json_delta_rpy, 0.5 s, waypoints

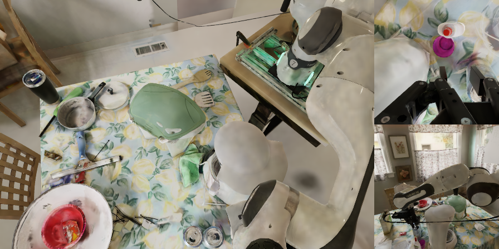R 652 295 192, -21 -6 -98, 91 36 -22, 37. Camera 808 215 962, -30 -34 -89, -76 65 1

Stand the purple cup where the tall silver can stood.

{"arm": {"position": {"x": -10.7, "y": 2.8, "z": -147.6}, "rotation": {"roll": -0.3, "pitch": 4.6, "yaw": -0.2}}}
